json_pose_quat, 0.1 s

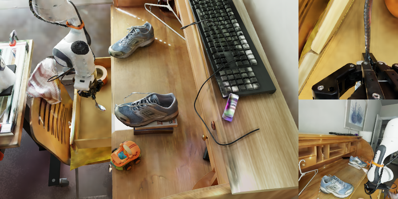R 400 -47 59, -2 1 -100, 87 48 -2, 7. Camera 582 -834 1171, 7 55 -83, 99 -12 0
{"arm": {"position": [0.400, -0.047, 0.059], "rotation": [0.011, -0.508, -0.861, 0.003], "gripper": 0.007}}

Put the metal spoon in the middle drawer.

{"arm": {"position": [0.410, -0.058, 0.041], "rotation": [0.002, -0.515, -0.857, 0.000], "gripper": 0.000}}
